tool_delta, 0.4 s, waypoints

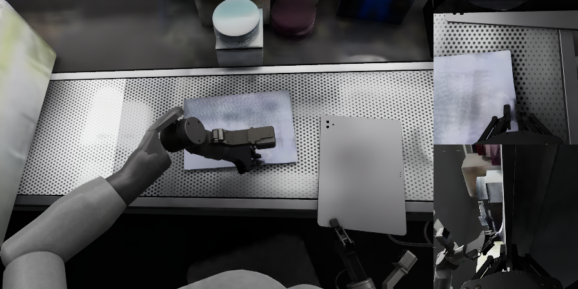R 183 865 99, -32 0 95, 0 100 0, 6. L 7 833 254, 59 81 2, 4 0 -100, 9. Camera 868, -11 94 34, 99 12 0

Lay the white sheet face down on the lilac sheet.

R500500500500500500494 L495504508500498500491
